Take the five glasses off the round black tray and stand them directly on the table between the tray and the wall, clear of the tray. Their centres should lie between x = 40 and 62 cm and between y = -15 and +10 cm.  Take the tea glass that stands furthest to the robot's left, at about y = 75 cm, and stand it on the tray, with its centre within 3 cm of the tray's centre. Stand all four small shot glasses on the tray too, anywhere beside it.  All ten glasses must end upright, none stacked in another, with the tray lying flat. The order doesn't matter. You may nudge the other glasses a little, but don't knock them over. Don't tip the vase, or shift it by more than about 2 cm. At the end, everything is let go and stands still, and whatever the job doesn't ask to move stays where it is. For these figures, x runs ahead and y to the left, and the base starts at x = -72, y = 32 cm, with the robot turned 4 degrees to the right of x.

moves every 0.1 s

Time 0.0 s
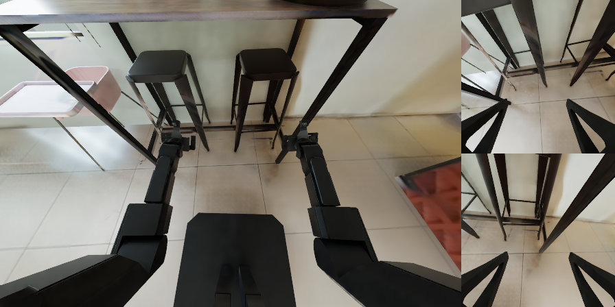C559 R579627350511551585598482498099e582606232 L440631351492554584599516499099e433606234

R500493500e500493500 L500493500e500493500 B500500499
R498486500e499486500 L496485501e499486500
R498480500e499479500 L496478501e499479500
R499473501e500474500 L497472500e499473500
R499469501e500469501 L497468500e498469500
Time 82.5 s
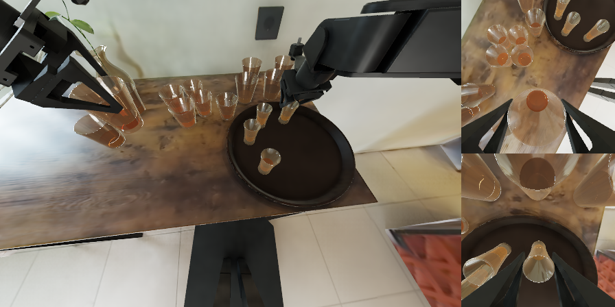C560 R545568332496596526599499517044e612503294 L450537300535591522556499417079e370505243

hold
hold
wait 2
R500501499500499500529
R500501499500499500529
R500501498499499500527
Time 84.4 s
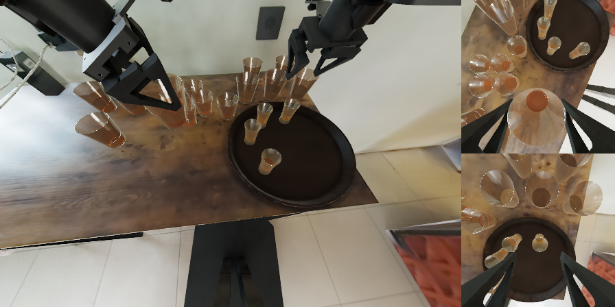C560 R546543331494596528598500521071e615488286 L478537301538591520548499412079e384499273

R541472500502500500500 L566500504500508502490
R553480498502498500500 L567501504500508500490
R565489497501498500500 L567499508500507500490
R566491496501498500500 L566498511500505500490
R567493497500498499500 L568498512500505500490
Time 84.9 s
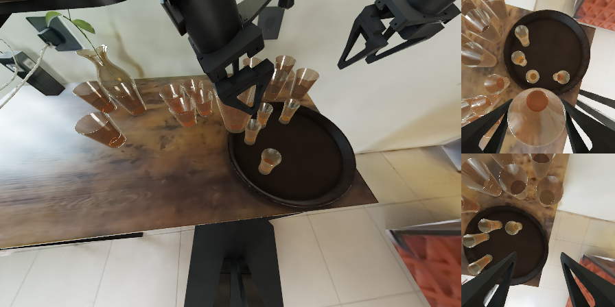C560 R571536327492596528595499532071e633488264 L511538300539591513534499406079e415492299

R568492499501499499500 L567498513501505499490
R565492501501501500500e523508454 L564506515501503499490
R560492500500500501500e517507460 L560516515500503500490
R550497500499501501500 L547532512
R543503501499503501500 L536544511499500500490
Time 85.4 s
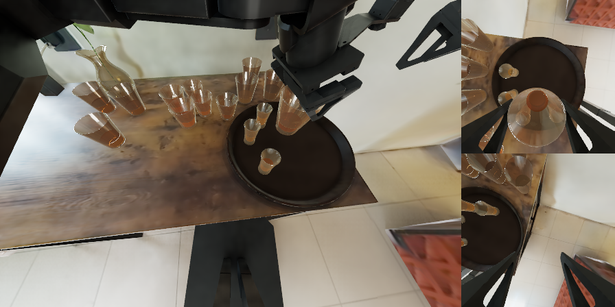C560 R597535325491596527592498538071e643493245 L539545302541591511525501403079e443493310

R531508500497502500500 L519545507
R524509500497502501500 L510540507e512533509
R514506501 L505530505e506528506
R510505501498503501500e499493497 L504527503
R505504501e498491500 L503518504
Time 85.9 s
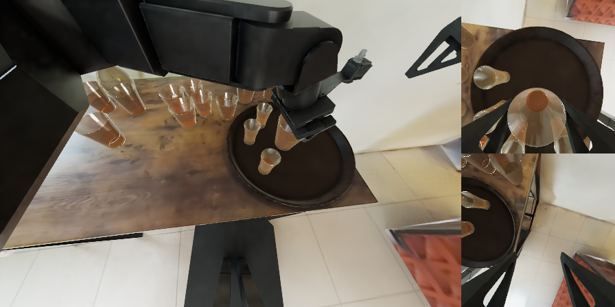C560 R604539323491597523593500538071e644494241 L542561303540591510525499403079e449505314

R506497502 L503514505
R503495505 L503512505
R503495505 L502511504
R502497503 L502506504
R501498501 L503503504
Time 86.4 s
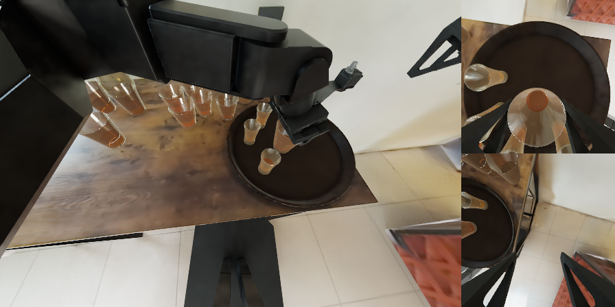C560 R605538324491597523593500537071e644493241 L542564303540591510525499403079e449507314

L503502505
L503502505
L502502505
L502502504
L502502503
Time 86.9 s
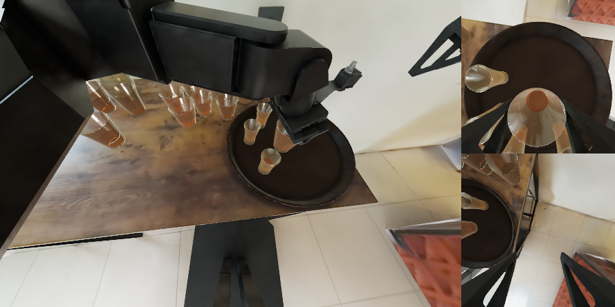C560 R605538324491597524593500536071e644493241 L543565304540591510526500403079e449507314

L501501502
hold
hold
L500500501500500500521
L500500501500500500521
L500500501500500500520
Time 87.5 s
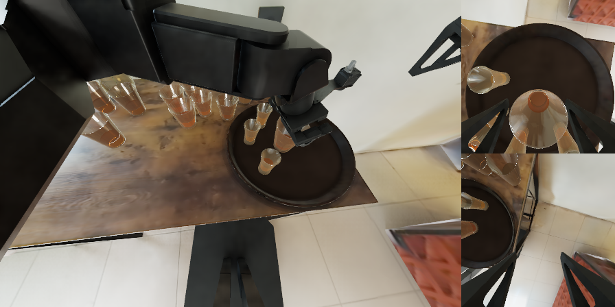C560 R605538324491597524593500536071e644493241 L543565305540591511526500404097e449508314

L499500498499501500505
L499500498
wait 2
L501487501501500499500
L504476502502500497500
L504464503502500497500
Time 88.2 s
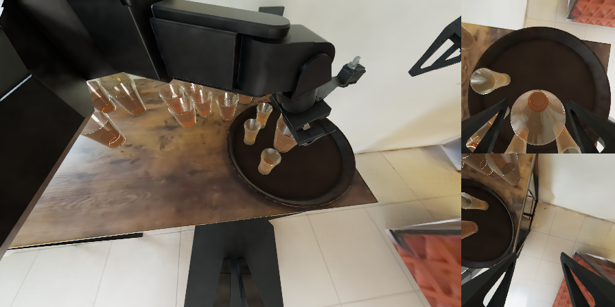C560 R605538324491597524593500536071e644493241 L544562305541590511526500403098e449506314

L503457502502500497500
L502453502502500497500
L500450500e494479495
L495448500e490477494
L491449499
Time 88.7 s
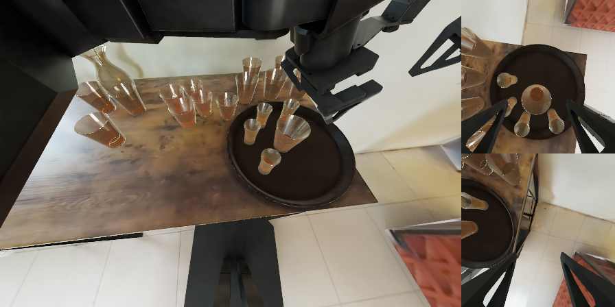C560 R605538324491597524593500536071e644493241 L543542304542590511525500403098e447497312

L483463499501500500500
L480476496
L482491494499500501500
L484497491499501502500e487485493
L492497493e493485494
